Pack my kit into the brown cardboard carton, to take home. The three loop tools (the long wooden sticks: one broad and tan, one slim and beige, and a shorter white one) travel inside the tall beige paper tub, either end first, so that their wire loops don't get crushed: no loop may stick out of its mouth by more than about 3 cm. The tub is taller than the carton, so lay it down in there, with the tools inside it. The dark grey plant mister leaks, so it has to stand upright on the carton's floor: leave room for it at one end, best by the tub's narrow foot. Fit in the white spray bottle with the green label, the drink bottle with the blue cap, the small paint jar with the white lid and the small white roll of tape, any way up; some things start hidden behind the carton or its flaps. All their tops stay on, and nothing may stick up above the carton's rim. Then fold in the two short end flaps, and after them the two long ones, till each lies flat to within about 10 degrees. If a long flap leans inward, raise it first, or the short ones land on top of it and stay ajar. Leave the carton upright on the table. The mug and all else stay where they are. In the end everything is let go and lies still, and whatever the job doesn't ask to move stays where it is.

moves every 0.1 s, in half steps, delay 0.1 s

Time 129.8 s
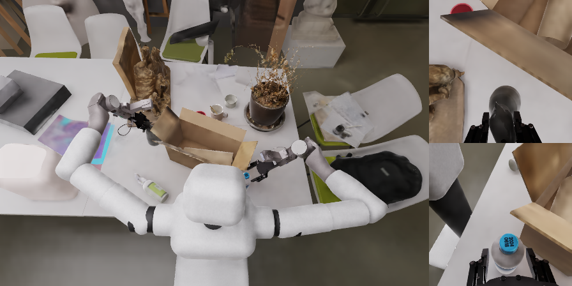C561 R545758346424562479474501597055e630694291 L414755417542589518518511402036e384682324

hold
hold
L500478502502494498490
L500456502502486498490
L502420506504478498490
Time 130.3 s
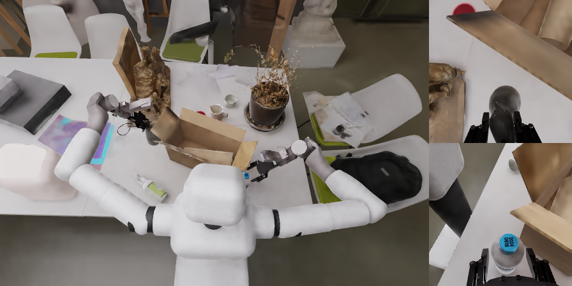C561 R545758346424562479474501597055e630694291 L414753417541589520522511403036e383681322

L504396508506472498490
L503382510508470498490
L504380508508470498490
L504378508508468500490
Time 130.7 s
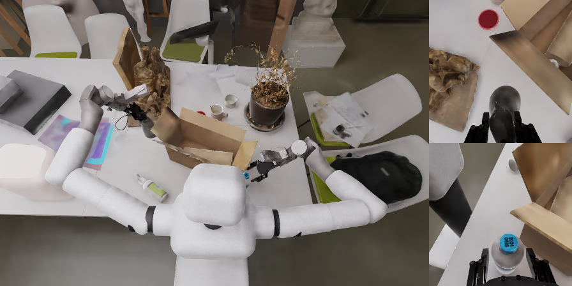C561 R545758346424562479474501597055e630694291 L413733419537588531543513411036e381676316

L504378508508468500490
L506378508508468498490e508472494
L506376508508468498490e514468499
L520380503506476498490
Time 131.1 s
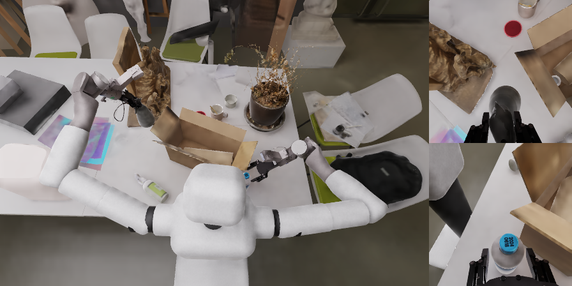C561 R545758346424562479474501597055e630694291 L413709420528586542564516425036e382670313

L532384500506482500490
L548416494504496500490
L561448489504510498490
L563466487502516498490
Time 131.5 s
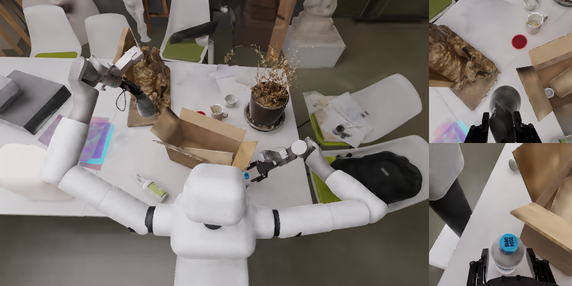C561 R545758346424562479474501597055e630694291 L420689419525584547570517431036e387662314

L540480492500510500490e518470495
L547492490500514500490e516472495
L551502489500520502490
L569504482500526500490
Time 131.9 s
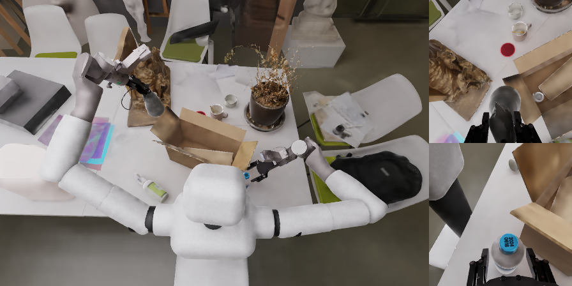C561 R545758346424562479474501597055e630694291 L431686416532584544563516424036e389658314

L569518484498524500490
L567530483496520502490
L565538485496518502490
L545524490498514502490
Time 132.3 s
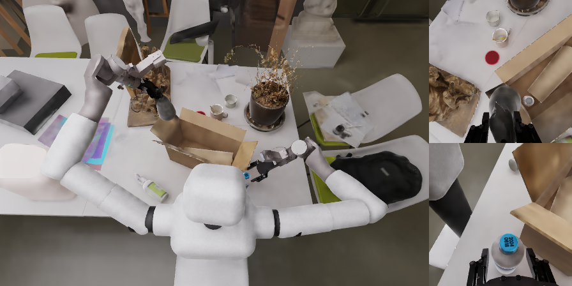C561 R545758346424562479474501597055e630694291 L445689413539584538550515415036e391658316

L534536492498508502490e506494502
L540552492498506502490e506498506
L543564488494506506490
L528544493496504504490
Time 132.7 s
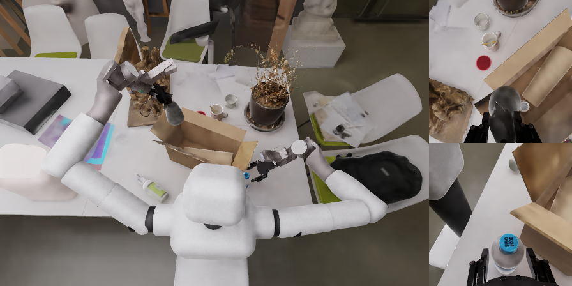C561 R545758346424562479474501597055e630694291 L453697411540585534545515412036e391658317

L526546495496502504490
L528558495496500504490
L535574490494500506490
L524550491
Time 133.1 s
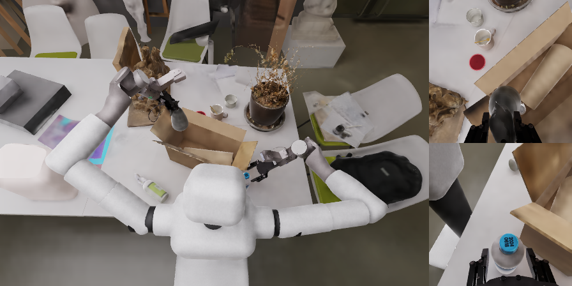C561 R545758346424562479474501597055e630694291 L459707410538587532544513411036e392660320

L518550495
L518562503498500502490
L518578497494500504490
L508578502
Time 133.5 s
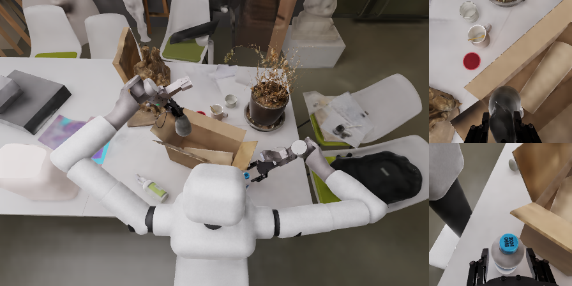C561 R545758346424562479474501597055e630694291 L463718410537588531544513411036e392663323

L502578506
L496570506
L492566504
L490558505
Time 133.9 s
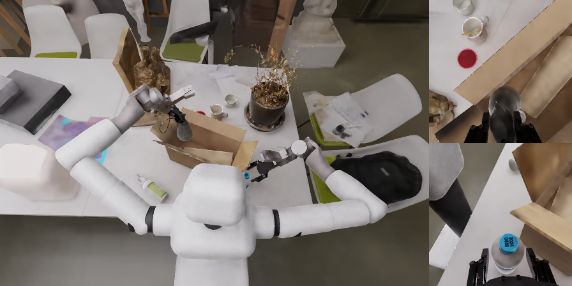C561 R545758346424562479474501597055e630694291 L463732411536588530543513411036e391668326

L490552505
L492542504
L494530502
L496526502
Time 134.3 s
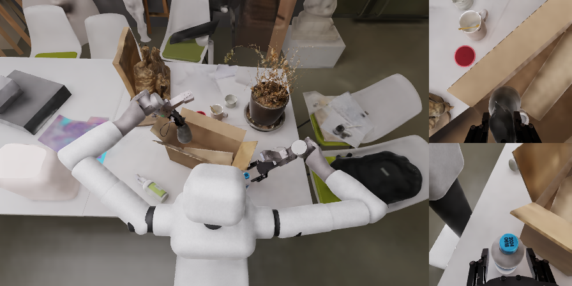C561 R545758346424562479474501597055e630694291 L462740412536588530544512411036e391671327

L498524502
L496522500
L496518500
L498518500
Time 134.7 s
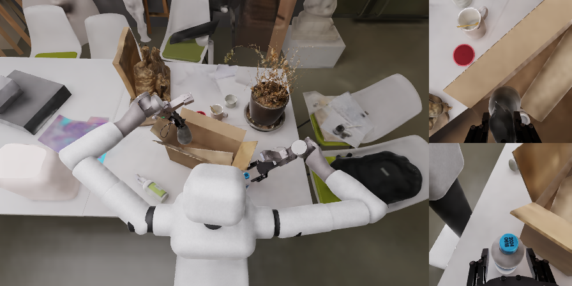C561 R545758346424562479474501597055e630694291 L461743413536588530544512411036e390672328

L498518498
L498518498
L498516500
L498512500
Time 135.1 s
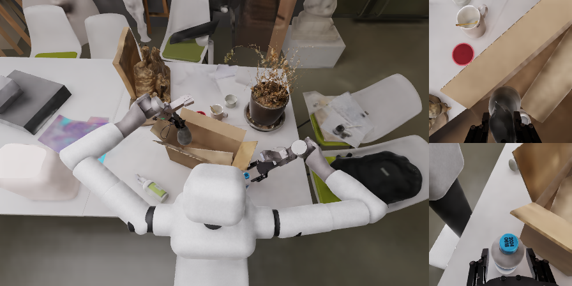C561 R545758346424562479474501597055e630694291 L461746413536588530544512411036e390673328

L498506498
L498504500
L498504500
L500504500
hold
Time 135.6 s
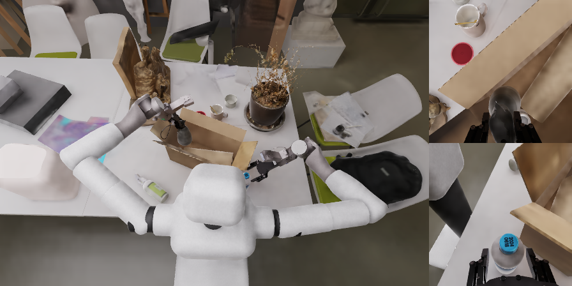C561 R545758346424562479474501597055e630694291 L461746413536589529544512411036e390674328

hold
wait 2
L500508500
L500516500
L500520498
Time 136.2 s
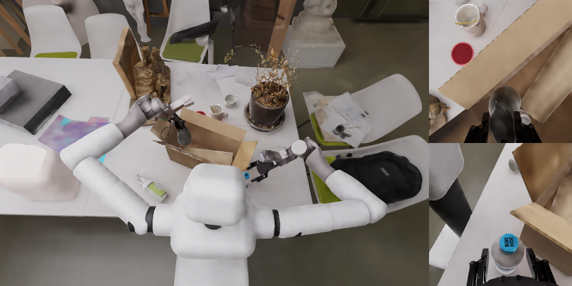C561 R545758346424562479474501597055e630694291 L461748413536588530544512411036e390674328

L498520498
L498520500
L498520500
L500520500
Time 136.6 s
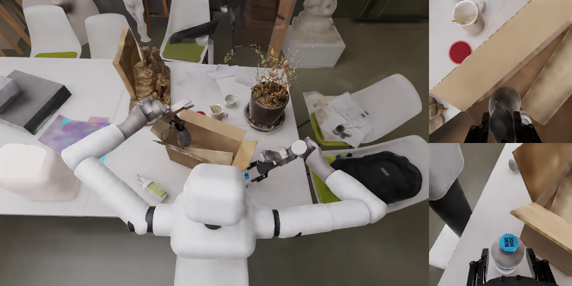C561 R545758346424562479474501597055e630694291 L461752413536589529543512411036e390675329

L500520500
L498518498
L498520498
L500520500
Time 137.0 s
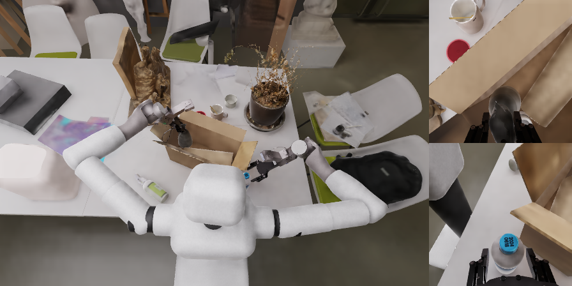C561 R545758346424562479474501597055e630694291 L461755413536589529543512411036e390677330

L498520500
L500518500
L500518500
L500518500e498518504
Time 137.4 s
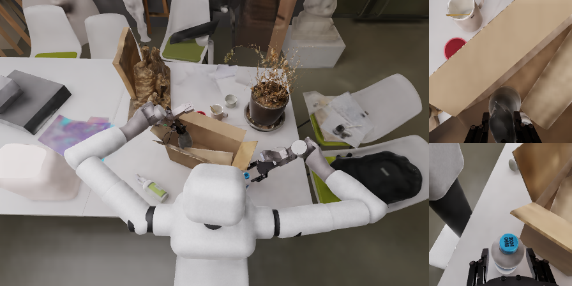C561 R545758346424562479474501597055e630694291 L461759413536589529544512411036e390678330

L498512500e498516504
L500508500
L500508502
L500510502
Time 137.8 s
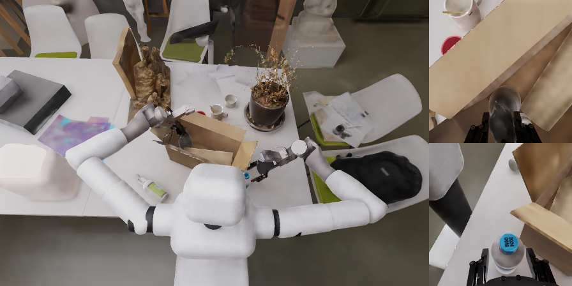C561 R545758346424562479474501597055e630694291 L461762413536589529543512411036e390680331

L500508502
L500508500
L498506500
L500502500
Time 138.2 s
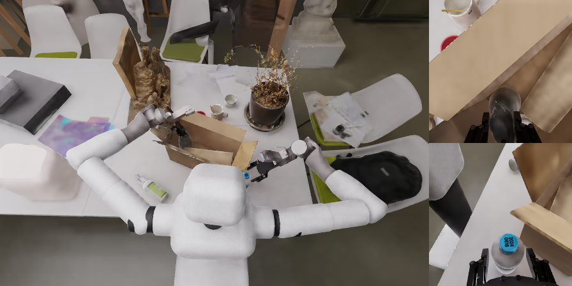C561 R545758346424562479474501597055e630694291 L461764413536589529544512411036e390681331

hold
hold
R490508499 L500500500498500500514
R478516499 L500500500498500500512
R472522493 L500500502500500500510
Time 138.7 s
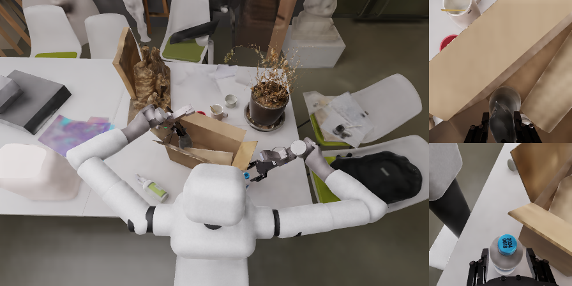C561 R544759347424562480475501597055e630694291 L461764413536589529544512411041e390681331

R472524491
R484514491498498500460
R496504494498498500460
R500500498500500500460
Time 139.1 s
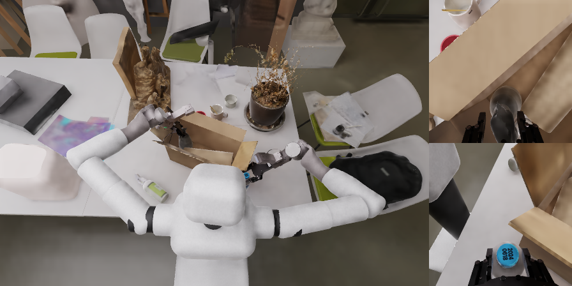C561 R540762346424562479474502597037e630694294 L461764413536589529544512411047e390681331

R500500500500500500470
R500500500500500500471
R500500500500500500471
L492482494
L485462487
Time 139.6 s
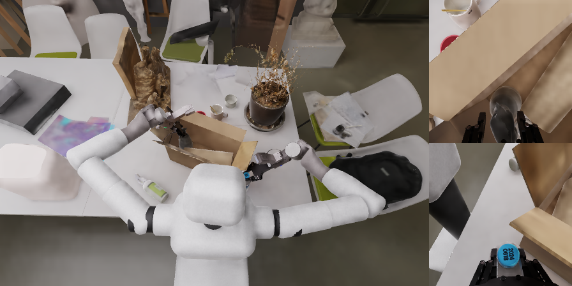C561 R540762345424562479474502597030e629694294 L461763413536589529543511411047e390681331

L480440491
L480430495504502500500
L482430497
R502496494 L464440494508504504506
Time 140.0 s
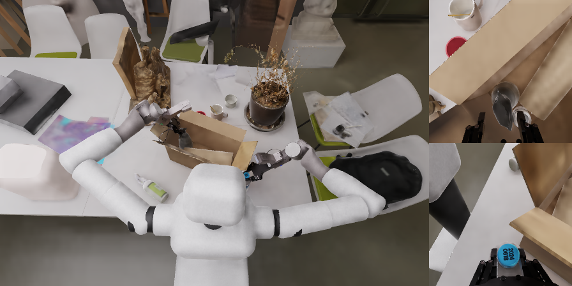C561 R540762345424562479474502597030e630694294 L458752411536589529542512410047e387678326

R505490488 L448448491510506507506e470504458
R505486488 L442452489512506505500e466510452
R502488494 L466466494508504500500
R505484488 L464466492508506502506
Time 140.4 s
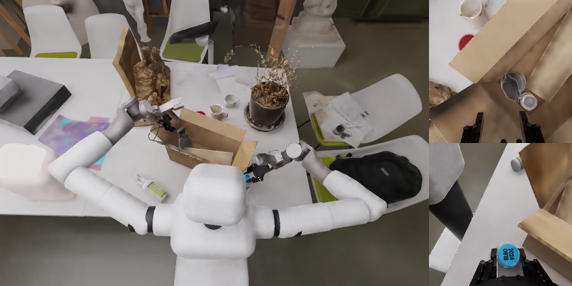C561 R541761343424562478474502597030e630695291 L449742409534588533537520409052e382677318

R509478480 L450460489510508507506
R509474478 L442452491512506505500
R505480486 L462468494508504502500
R505484490 L460472492508506504506
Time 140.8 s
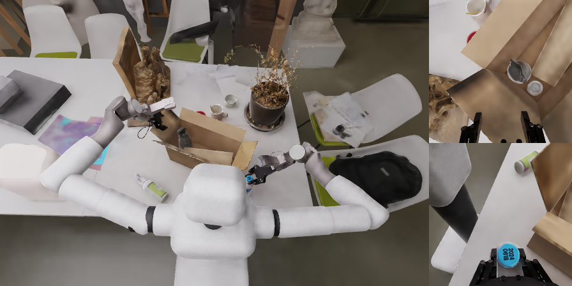C561 R542757339424562478474502597030e631696285 L440734407533587537531527409058e378678311

R505486490 L447468485510510507506
R505486490 L439460485512510505500e476530455
R504490492 L460474490508506502500e485524471
R502494498 L461494486506512504505
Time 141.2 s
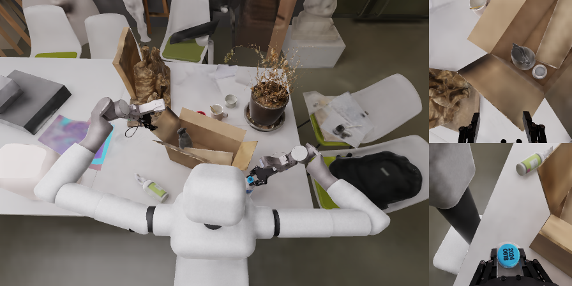C561 R543755337424562478474502597030e631698282 L429728405531586540524534409064e375681304

L445512475505522510505
L443514475506518508500
L461534478502518506500
L475556477498520508500
